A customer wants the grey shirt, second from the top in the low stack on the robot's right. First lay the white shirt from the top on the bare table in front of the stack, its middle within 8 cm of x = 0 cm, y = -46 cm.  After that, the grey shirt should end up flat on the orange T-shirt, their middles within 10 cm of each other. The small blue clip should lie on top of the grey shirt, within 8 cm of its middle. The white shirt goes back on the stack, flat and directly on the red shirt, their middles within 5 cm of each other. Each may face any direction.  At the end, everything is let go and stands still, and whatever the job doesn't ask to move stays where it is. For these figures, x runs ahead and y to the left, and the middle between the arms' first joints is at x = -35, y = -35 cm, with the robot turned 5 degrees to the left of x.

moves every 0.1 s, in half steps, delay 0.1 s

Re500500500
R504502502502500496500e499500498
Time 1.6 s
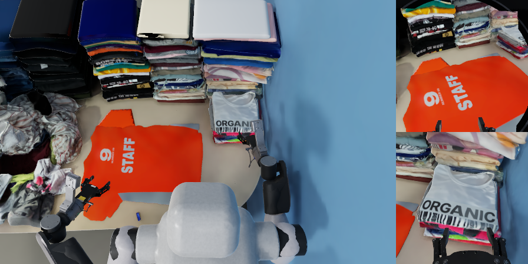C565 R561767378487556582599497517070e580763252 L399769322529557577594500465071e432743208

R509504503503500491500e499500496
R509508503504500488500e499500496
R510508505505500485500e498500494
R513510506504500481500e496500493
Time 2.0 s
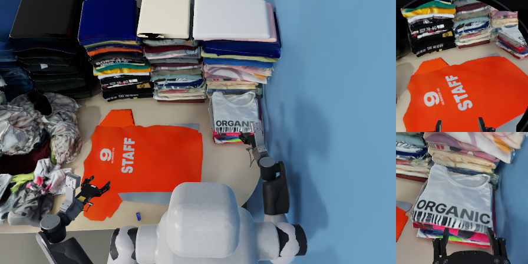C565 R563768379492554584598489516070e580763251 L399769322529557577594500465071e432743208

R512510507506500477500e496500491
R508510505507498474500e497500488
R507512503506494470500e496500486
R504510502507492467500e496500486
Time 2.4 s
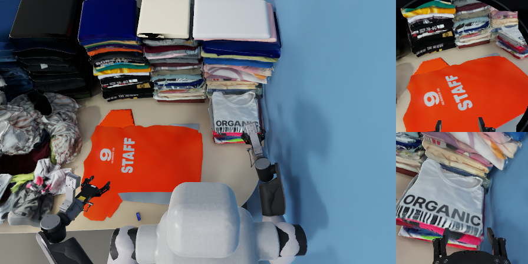C565 R567768381502550587594470516070e579763249 L399769322529557577594500465071e432743208

R498512501507492467500e496498486
R493512500506490465500e496498486
R489514498504486462500e495498484
R485514495503484460500e495498484
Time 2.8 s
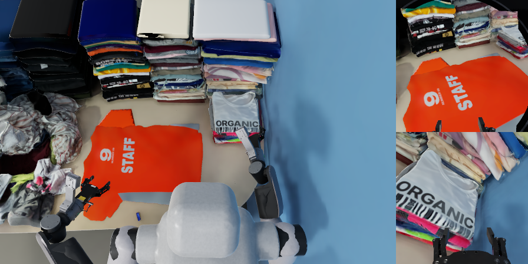C565 R567769382509542590579441520070e578763246 L399769322529557577594500465071e432743208

R481516493503484460500e495498484
R476518492501484461500e496498486
R473522491498482461500e494498487
R470522491498482461500e494498487
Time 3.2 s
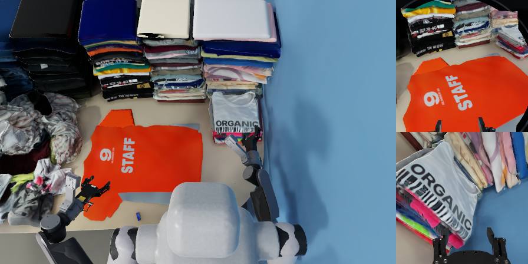C565 R563771381510537592554420526070e578763243 L399769322529557577594500465071e432743208

R471524488496482462500e496498486
R470526486496482464500e496498486
R472524487495484467500e497498488
R474526486495486470500e495498489
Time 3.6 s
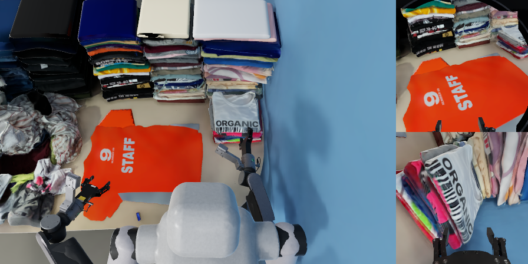C565 R559775379509536593530410532070e577762241 L399769322529557577594500465071e432743208

R477522486496486472500e496498491
R480522487496488476500e496498491
R483518489495492482500e498498494
R487514492497494488500e498500497
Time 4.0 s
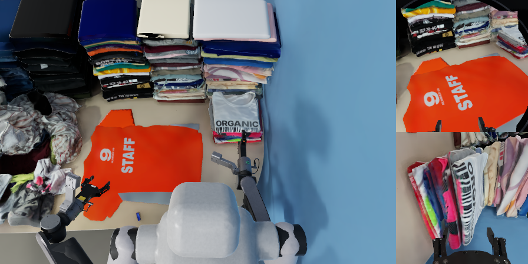C565 R555779376509537593507407536070e576762239 L399769322529557577594500465071e432743208

R492508495498496494500e498500497
R498506497e499500498
R497504499
hold
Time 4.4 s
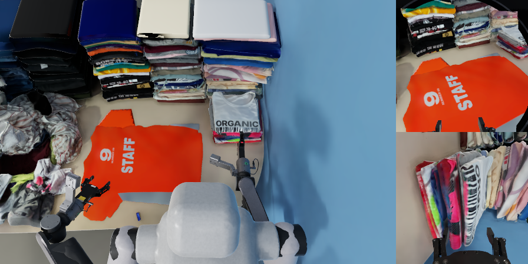C565 R554780376508537592504407537070e576762239 L399769322529557577594500465071e432743208

hold
hold
hold
R503504527515500497484
R506506549527500497484
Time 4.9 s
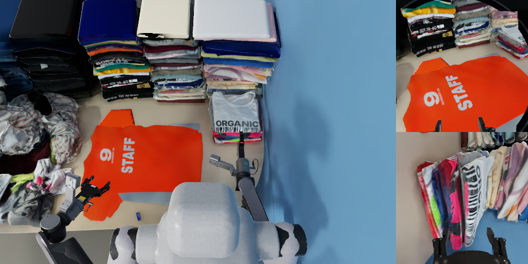C565 R554779378508532594503405532065e576762240 L399769322529557577594500465071e432743208

R507516541518500498489
R506512534507500500493
R501506535503500501495
R502502532
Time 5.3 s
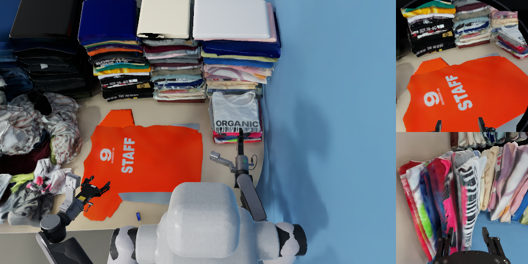C565 R554782385508525597502403525052e575763244 L399769322529557577594500465071e432743208

R501500523e509502525
R502500518e513502523
R501500516
R501500516
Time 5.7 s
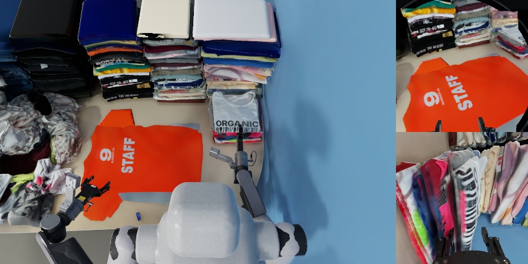C565 R554782389508524597502403524051e575764248 L399769322529557577594500465071e432743208

R501500516
R499500513
R500502507493500500484
R499506503484500501484
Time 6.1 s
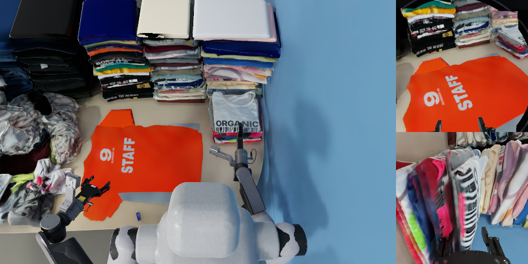C565 R554783392508526596502403526048e575764251 L399769322529557577594500465071e432743208

R499498503482500502475
R501490504484500501483
R502490503487500502470
R502492503487500502475
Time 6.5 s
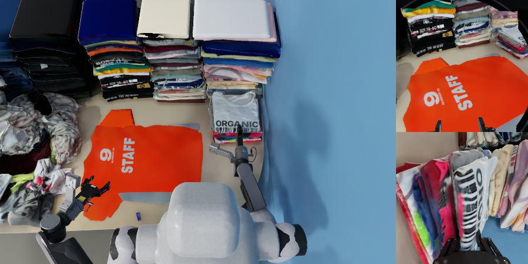C565 R554784392508539592503408539025e576764255 L399769322529557577594500465071e432743208

R501494502493500500476
R504494502500500500476
R503498501
hold
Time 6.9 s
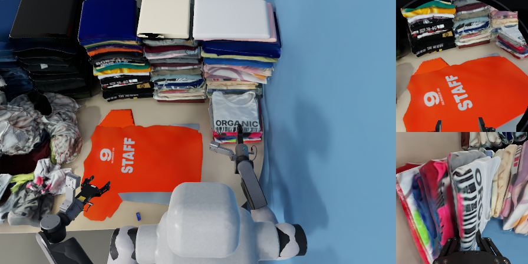C565 R554783392507542590503409542025e576764256 L399769322529557577594500465071e432743208

hold
hold
R503496501509500499490
R503494501516500499490
R501498497522502497490
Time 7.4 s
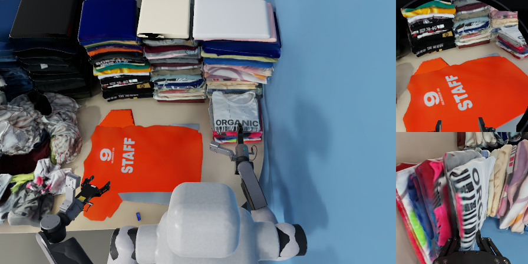C565 R554782393508536593503407536025e576764255 L399769322529557577594500465071e432743208

R501494497528502496490
R498496497528500499490
R498494497525500498490
R498486497522500497490
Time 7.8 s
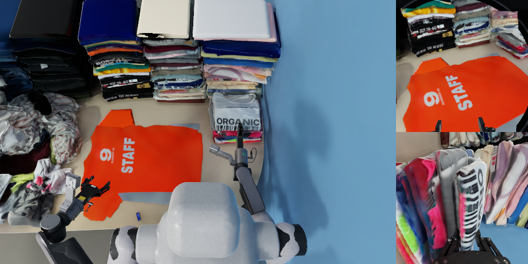C565 R554779392509515598501401515024e575764251 L399769322529557577594500465071e432743208

R499478498522500497490
R499460498519500500490
R499446496514500500490e516498499
R499424491514500500490e521496496
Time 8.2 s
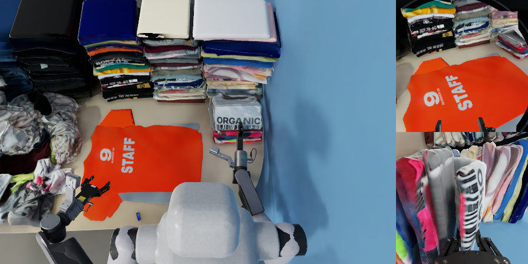C565 R554772392509502600500400502024e575764249 L399769322529557577594500465071e432743208

R498414487513498498490
R499412479509498499490
R500416474506500498490
R500448481
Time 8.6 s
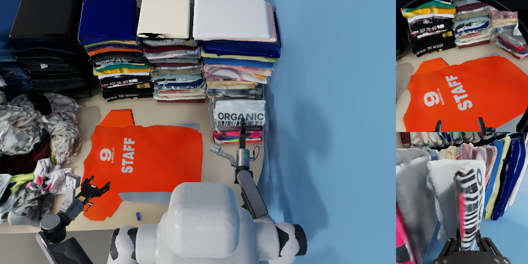C565 R555756388509496600499400496024e578763247 L399769322529557577594500465071e432743208

R497480492
hold
R500496500
R500496500
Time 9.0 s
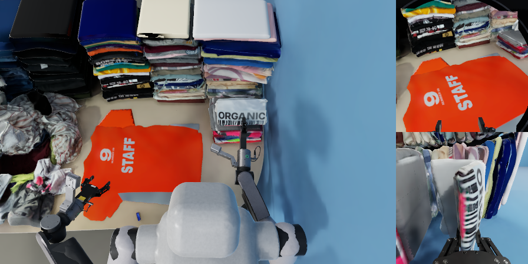C565 R554754387509496600499400496024e579763246 L399769322529557577594500465071e432743208

R500496500
R500496500
hold
hold
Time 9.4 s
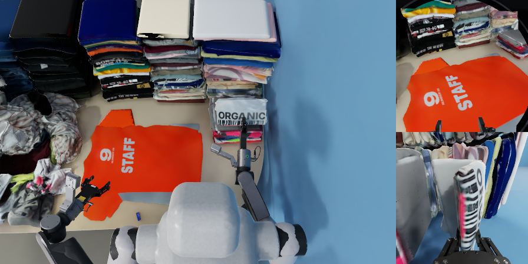C565 R554754387509496600499400496024e579763246 L399769322529557577594500465071e432743208

R498502494e500498493
R499512477502496499490e498494471
R500528452500492500490e498488442
R505544427497492499490e496478414
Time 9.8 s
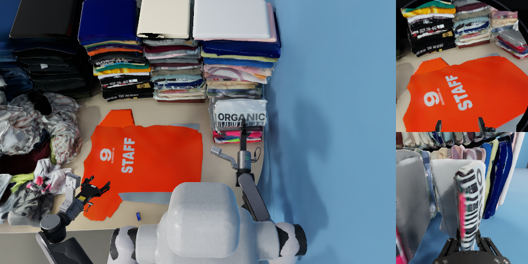C565 R554755383505494600499400494024e579761240 L399769322529557577594500465071e432743208

R505550409497490499490e495464398
R504550392496488498490e495450386
R506544381496486498490e494436382
R507536376496486501490e495424386
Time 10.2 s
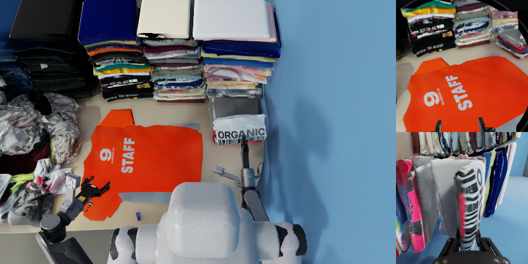C565 R554761366497493600498400493024e578754223 L399769322529557577594500465071e432743208

R507528379496488501490e494416396
R504518390494488502490e493416412
R504510404495488503490e495422429
R505506427497492502490e496438450
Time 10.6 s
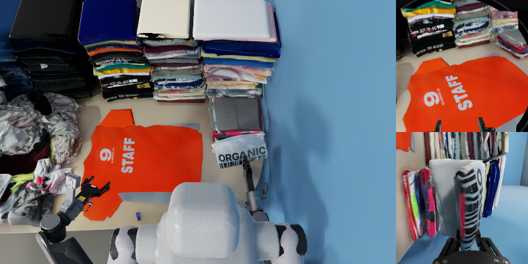C565 R554764343487493599500400493024e577740205 L399769322529557577594500465071e432743208

R504506455e496460469
R502504482e497482488
R501502494
hold
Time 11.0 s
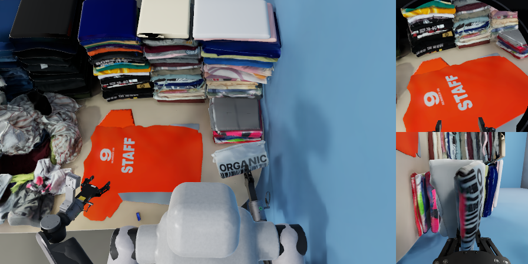C565 R554765335484494599500400494024e577732199 L399769322529557577594500465071e432743208

hold
hold
R502530496
R505558492
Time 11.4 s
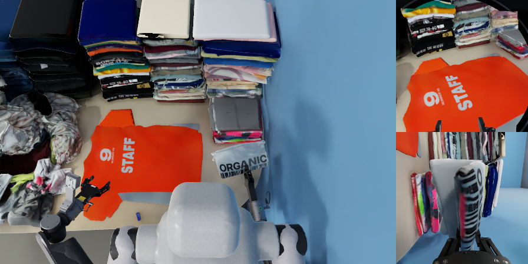C565 R554765335484494599500400494024e577733199 L399769322529557577594500465071e432743208

R503578491
R500578493496500501490
R499578496493500500490e509524521
R499568498493500500490e511522521
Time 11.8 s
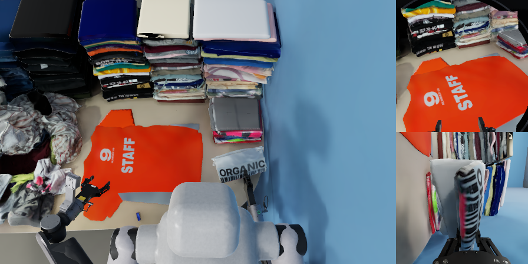C565 R555781333485496599500400496024e577737202 L399769322529557577594500465071e432743208

R502554489489498498490
R506544477486500497490
R512530456482500498490
R518520443479500497490
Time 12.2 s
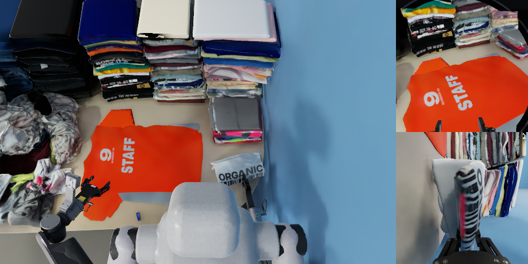C565 R556790329484506599499400505024e579735201 L399769322529557577594500465071e432743208

R518512436479500497490
R518514433476500496490
R515526442473500496490
R513534454475498495490
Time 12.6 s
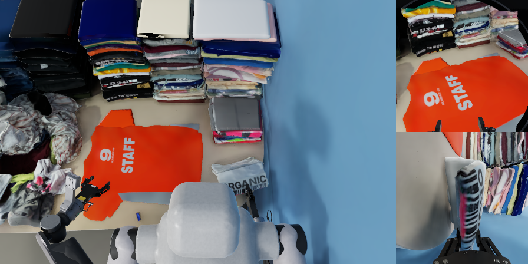C565 R559793317485522596496402521024e581725196 L399769322529557577594500465071e432743208

R507522474486500497490
R505524485487500499490
R504530488484500498490
R504530488484500498490
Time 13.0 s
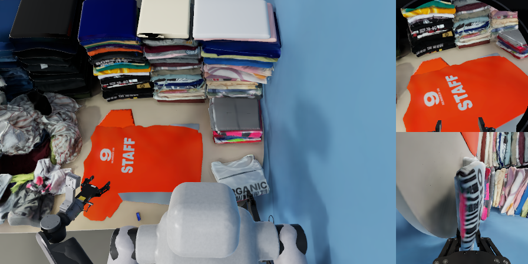C565 R561798313485532593495405532024e582721194 L399769322529557577594500465071e432743208

R503518493492500498490
R501516497494500499490
R501518497
R501520497496500501490
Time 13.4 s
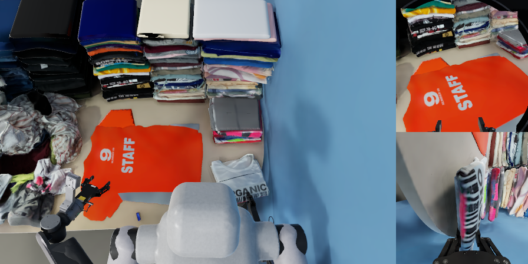C565 R561801312486537592494407536024e582721194 L399769322529557577594500465071e432743208

R501520497494500499490
R499520498494500499490
R499518498494500499490
R501514497
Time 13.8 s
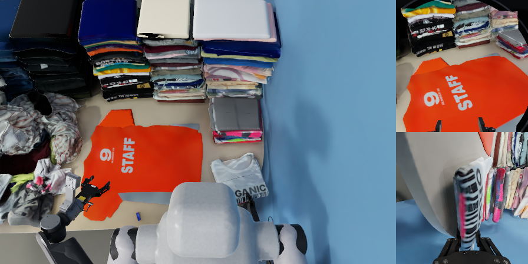C565 R561805312486540591493408539024e582722195 L399769322529557577594500465071e432743208

R501508497
R501506497
R502504499
R502504499
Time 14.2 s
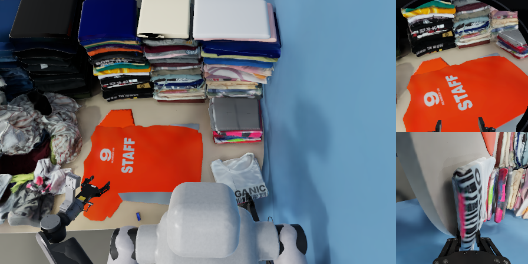C565 R561805312486540590493409540024e582723195 L399769322529557577594500465071e432743208

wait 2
R499502498498500501514
R499502498498500501507
R500498493500500500506
R503496486
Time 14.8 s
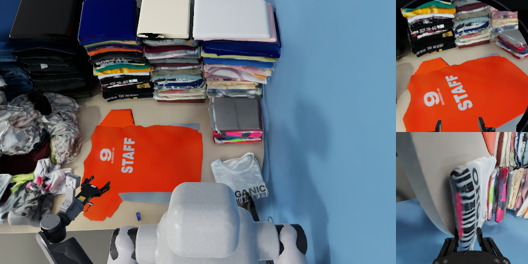C565 R561805312486541590494409540031e582722195 L399769322529557577594500465071e432743208

R510496467503502501500
R513496458507502500500
R512506464
R506472484503504501500
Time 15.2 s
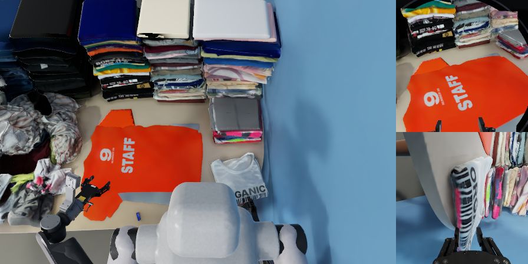C565 R562805306486537592494407537031e581718193 L399769322529557577594500465071e432743208

R502434499508506502500
R500450500506504501500
R501486497
hold
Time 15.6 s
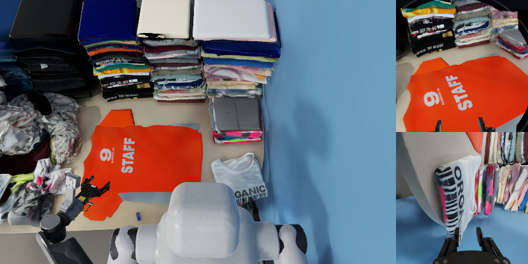C565 R562796305488534593495406534031e581714191 L399769322529557577594500465071e432743208

hold
hold
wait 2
R500484526
R496470553498500501500
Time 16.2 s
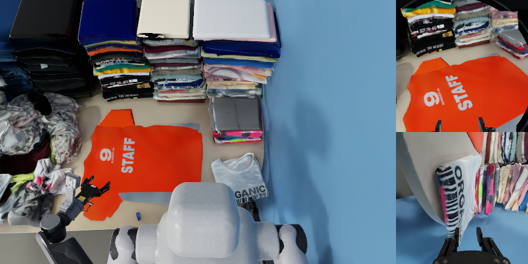C565 R563796307489536593495407535031e581714191 L399769322529557577594500465071e432743208

R494458568500500500500
R495470544
R493482548500502500500
R490492561494502502500
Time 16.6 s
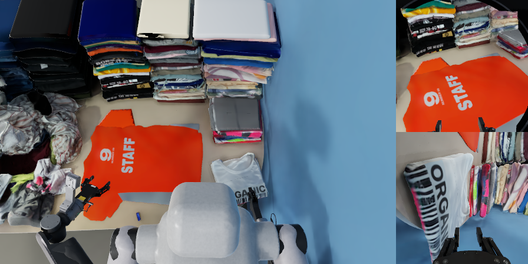C565 R562792316490538592495408538031e581718193 L399769322529557577594500465071e432743208

R484480578497502502500
R489484553
R487484554500502500500
R487492564494502499500
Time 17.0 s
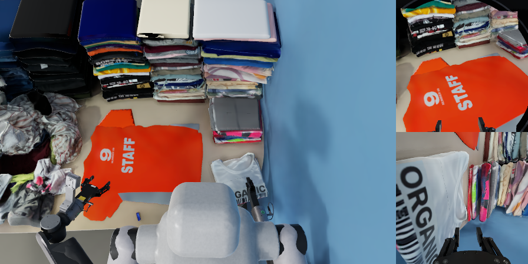C565 R560791328491542590495409542031e581728197 L399769322529557577594500465071e432743208

R485480579498502501500
R489482557
R488484555498502501500
R487490564493502500500
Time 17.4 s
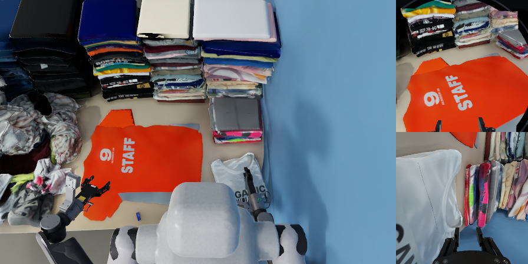C565 R558790339493546588496411546031e579739205 L399769322529557577594500465071e432743208

R483480580498502501500
R489482557
R488488555498502501500
R487494564493502500500
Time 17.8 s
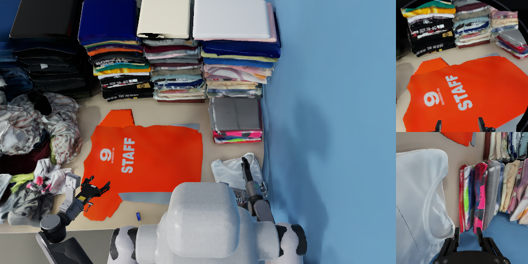C565 R556788351494549587497413549031e577749215 L399769322529557577594500465071e432743208

R484482578497502499500
R488484555
R488488555498502501500e504532564
R487494564493502500500e503536582
